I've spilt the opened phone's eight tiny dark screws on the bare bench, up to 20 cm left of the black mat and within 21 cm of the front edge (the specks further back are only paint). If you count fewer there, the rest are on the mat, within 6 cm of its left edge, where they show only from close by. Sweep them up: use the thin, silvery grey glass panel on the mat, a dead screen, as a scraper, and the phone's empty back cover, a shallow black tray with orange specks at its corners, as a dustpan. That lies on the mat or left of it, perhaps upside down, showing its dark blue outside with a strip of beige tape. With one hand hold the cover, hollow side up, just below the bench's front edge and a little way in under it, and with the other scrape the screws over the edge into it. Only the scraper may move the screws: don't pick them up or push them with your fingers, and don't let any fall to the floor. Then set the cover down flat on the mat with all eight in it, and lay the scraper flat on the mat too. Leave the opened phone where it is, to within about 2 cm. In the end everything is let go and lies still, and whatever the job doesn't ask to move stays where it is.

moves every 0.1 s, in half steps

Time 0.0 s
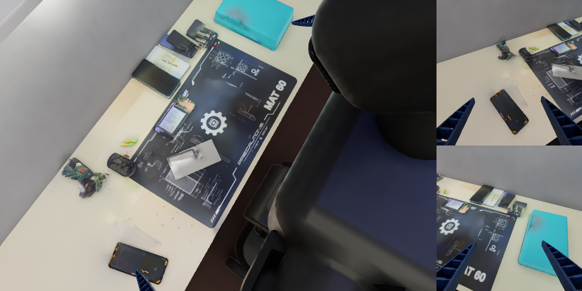C573 R553652392421559516518497598101e634625322 L446655217453558566582501557101e539629175

L498508501497512499500
L495516503493524500500
L488530507486546497500e418454445
L487542510482564494500e381436438
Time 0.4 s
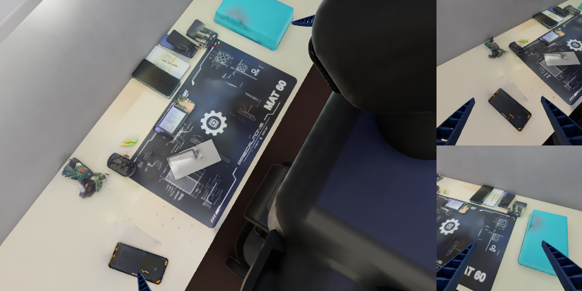C573 R553652392421559516518497598101e634625322 L445659218471564572594504534101e527624170

L485552507477574493500
L485554510477578493500
L480550513479578497500
L479550511479576501500e351418522
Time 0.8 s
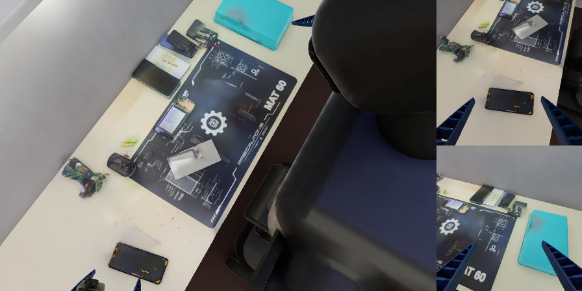C573 R553652392421559516518497598101e634625322 L441670220513575565597503477101e497612168

L482552504478576507500
L480552503476576510500
L479550508480578513500
L476548508481578514500
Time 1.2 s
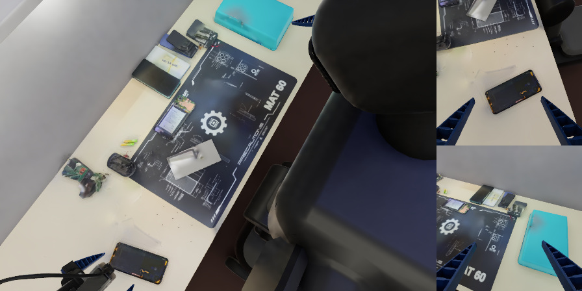C573 R553652392421559516518497598101e634625322 L438682221536585538569504428101e474603180

L478550507482576516500
L478548509487578517500
L479550511493578519500
L476550510495576522500
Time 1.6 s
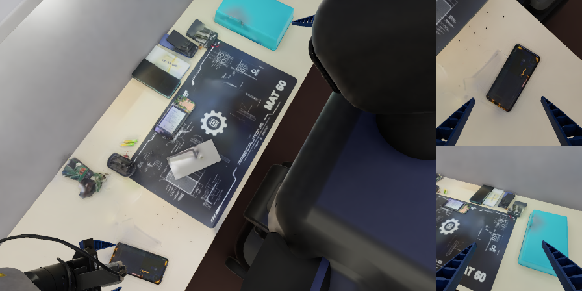C573 R553652392421559516518497598101e634625322 L433692221536593509518503402101e465603192

L479550511498574523500
L481548512498572520500e492498517
L489534509498552515500e492492510
L492520503497534511500
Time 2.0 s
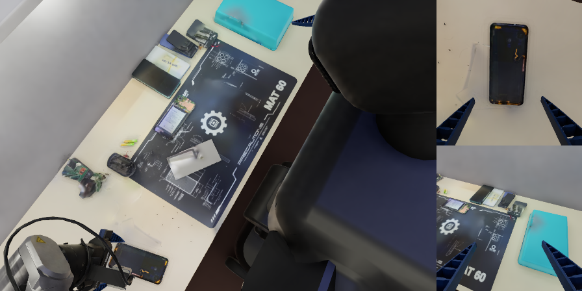C573 R553652392421559516518497598101e634625322 L429701223524597494474501403101e464604196

L494510499499518506500
hold
hold
hold
L499510506
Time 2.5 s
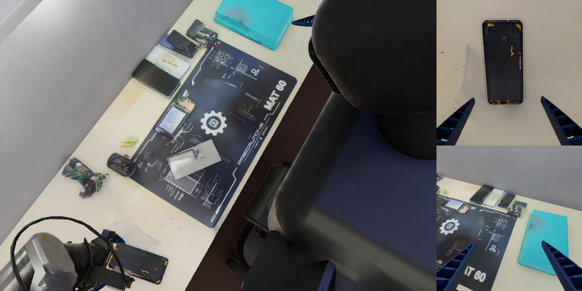C573 R553652392421559516518497598101e634625322 L429702223522597493469500405101e464605196

L496518509502500499500
L494534509
L491546508499498498500
L497546507
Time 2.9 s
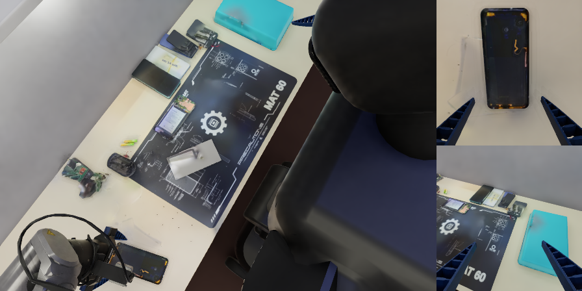C573 R553652392421559516518497598101e634625322 L428709225523597493469501405101e463609202

L498538504e497514525
L499526498e497504514
L499514498
L500506500500498500460
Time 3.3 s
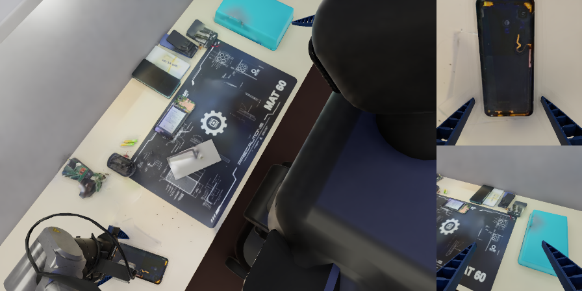C573 R553652392421559516518497598101e634625322 L428714226523597493470500405094e463611205

L500504500500498500460
L499502498500500500460
L502502499500500500460
L502502499500500500460
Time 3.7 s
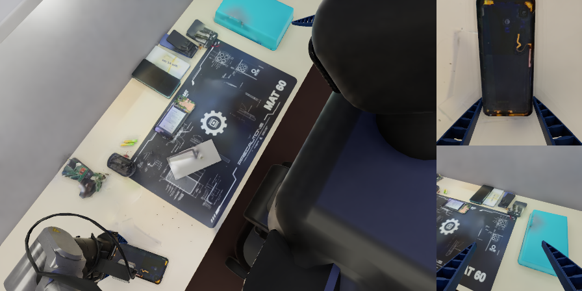C573 R553652392421559516518497598101e634625322 L428714226523597493470501405075e463611206

L502502499500498500460
hold
hold
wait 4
L501492497
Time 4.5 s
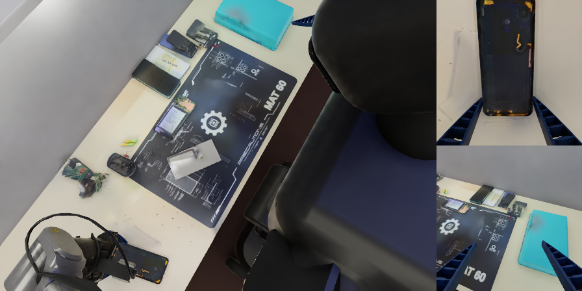C573 R553652392421559516518497598101e634625322 L428714226523597493470501405075e463611205

L501482497
L506464506500498500490
L513454513500494500490
L535462533500484500490
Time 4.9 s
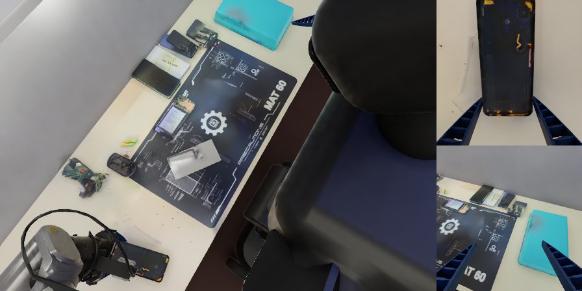C573 R553652392421559516518497598101e634625322 L430707228523597494475500403075e463607201

L558474548500476500490
L580486568502470499490
L584492575500466500490
L589496579500466500490e500496493
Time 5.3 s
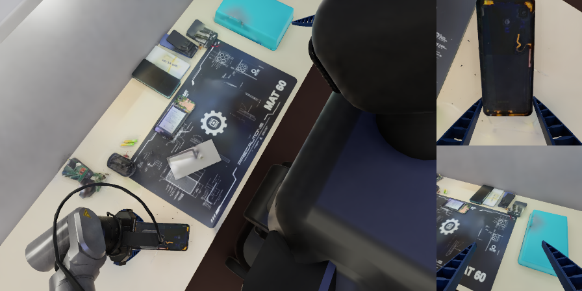C573 R553652392421559516518497598101e634625322 L446705242524597500501500400075e464605196

L590496576502464499490e502500499
L589496574500464500490
L588496577500466500490
L593498581502466499490
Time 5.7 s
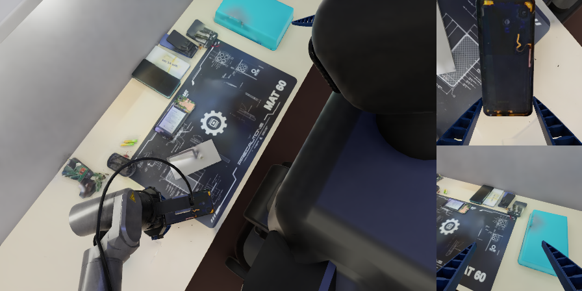C573 R553652392421559516518497598101e634625322 L464704258523597507530500404075e464608198

L592498579502464499490
L592498579502466499490
L592500579502466499490
L594502578500466500490
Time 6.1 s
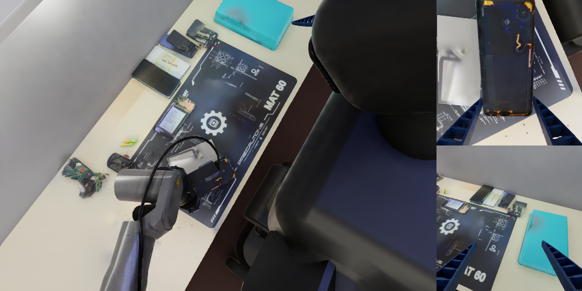C573 R553652392421559516518497598101e634625322 L482704275519597513556500417075e466616205

L594502578500466500490
L594500578502464499490
L593500577502464499490
L593500577499464498490
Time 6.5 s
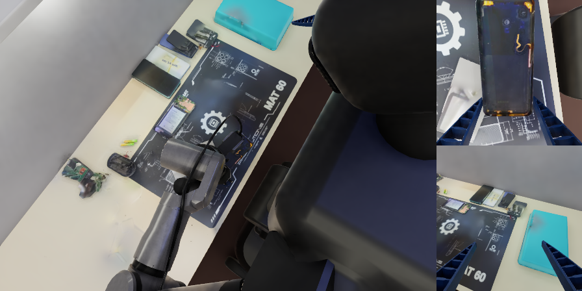C573 R553652392421559516518497598101e634625322 L501704291515597519577500436075e472628219

L592500579499464498490
L581508570500468500490e535530582
L572516559500474500490e528516575
L539526537501484502490
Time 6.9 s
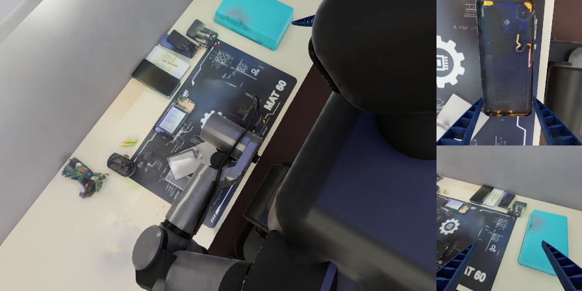C573 R553652392421559516518497598101e634625322 L516707305511597522589500455075e479634234

L522534520500492500490
L505532504e498494515
L503520501e487486513
L493510500
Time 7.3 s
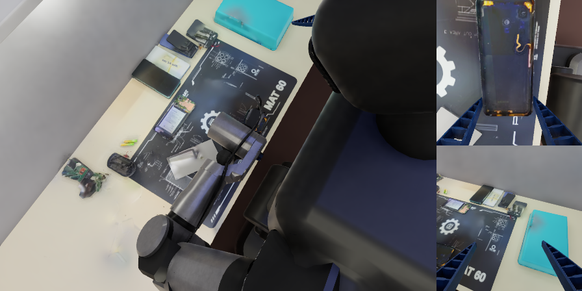C573 R553652392421559516518497598101e634625322 L518712307511597522590500457075e480634237

L496506498
hold
Le490490506
Le490490506
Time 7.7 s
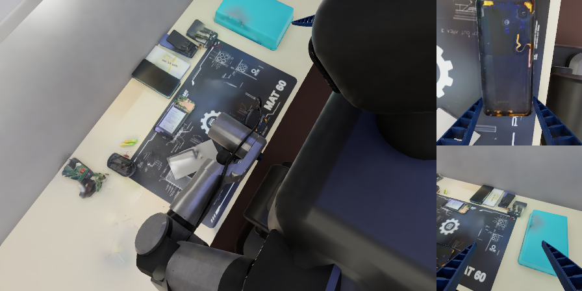C573 R553652392421559516518497598101e634625322 L519712307511597522590499457075e479634238

L494500499
hold
hold
hold
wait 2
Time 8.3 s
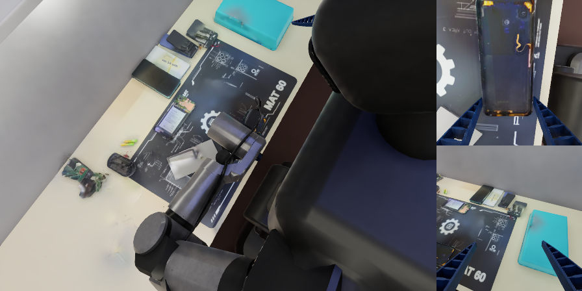C573 R553652392421559516518497598101e634625322 L518712306510597522590500457075e479633238

hold
hold
R497512483501490497460 L500500500500500500515
R492526465500480493460 L500500500500500500516
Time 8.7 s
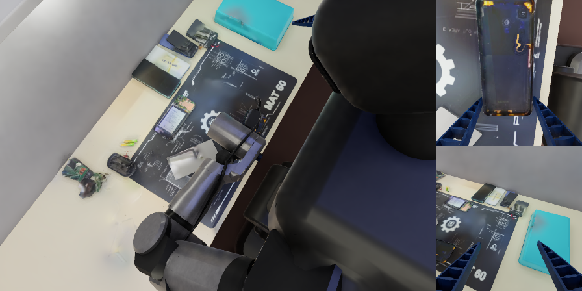C573 R552654390421560513513496599078e635624323 L518712306510597522590500457081e478633238

R484550432497462488460 L500500500500500500513
R480568407498446485462e519468531 Le486484508
R476578393498440482474e519462545 L500488500e481478512
R482588384498438478490 L496478500
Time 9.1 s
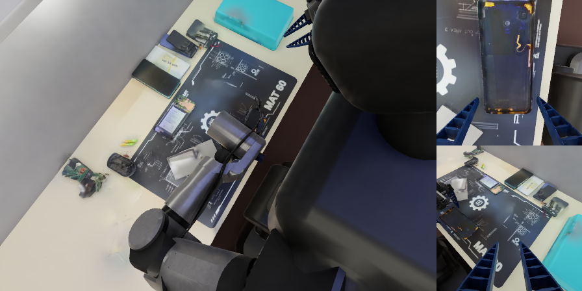C573 R548668371429569484475496597031e636620330 L518711306510597522590500457088e476630239

R479586383501436478500 L493464497502504499500
R474582387506434482500e484488569 L486452497503506498500
R471580386509434485500e478488575 L454460491508518495512e449448471
R477582384511434484500 L428470483511528491512e440438445
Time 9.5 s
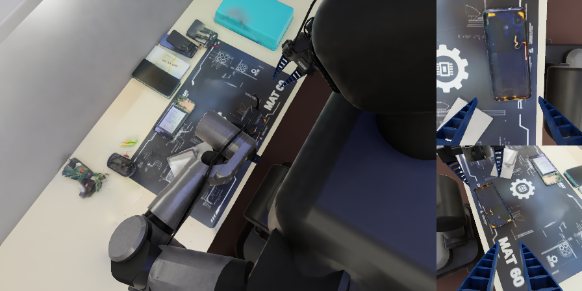C573 R544686348453579460434498575031e632619342 L512703305517596524585498447096e470624235

R474576387511436488500 L394484474511534488507
R482540433506462494500 L432492486510520489500
R483538435506464494500e455508549 L424498484509516492500
R491532459506474494500e468496546 L453496489508520490500
